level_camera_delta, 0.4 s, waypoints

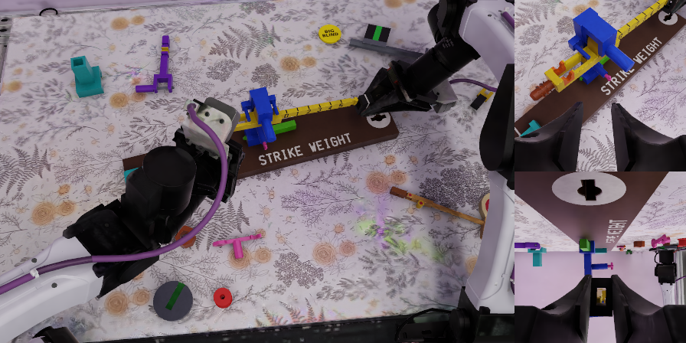R 192 727 464, -58 79 -18, 27 -1 -96, 20. L -47 630 327, 46 32 83, 87 0 -48, 26. Camera 813, -1 91 42, 100 1 0

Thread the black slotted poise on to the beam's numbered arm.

R498490504506500500480 L500500500500500500501
